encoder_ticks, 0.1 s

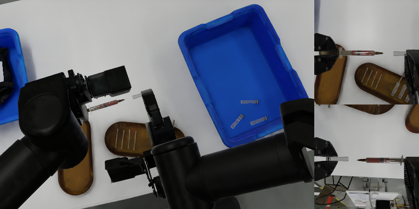R joints -52 -15 108 -87 -39 64 -50, 448 -32 124, 83 4 -56, 56 3 83, 8. L joints -48 23 -75 -81 -21 57 -65, 450 124 131, 4 0 -100, -100 -4 -4, 7. Camera 255 -4 1021, 18 -5 -98, -25 -97 0
1453,1880,3276,1061,1603,2772,1479,8,1498,2315,1192,1123,1804,2696,1304,7

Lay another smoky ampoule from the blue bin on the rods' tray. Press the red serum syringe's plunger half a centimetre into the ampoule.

1451,1880,3277,1060,1604,2770,1481,0,1500,2315,1195,1124,1805,2697,1306,0
